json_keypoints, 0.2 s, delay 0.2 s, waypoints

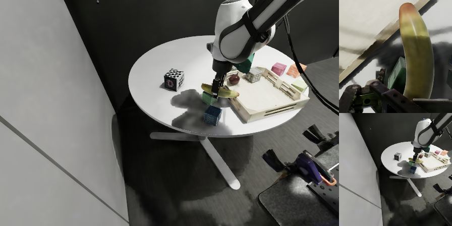R 582 123 69, -1 0 -100, -60 80 1, 85. Camera 146 532 534, 65 -26 -71, -43 -90 -7
{"arm": {"points": [583.3, 122.6, 188.9, 613.9, 81.2, 68.6, 550.8, 164.5, 69.2]}}

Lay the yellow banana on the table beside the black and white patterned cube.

{"arm": {"points": [580.5, 121.7, 192.9, 593.4, 103.7, 72.8, 565.9, 140.1, 73.0]}}
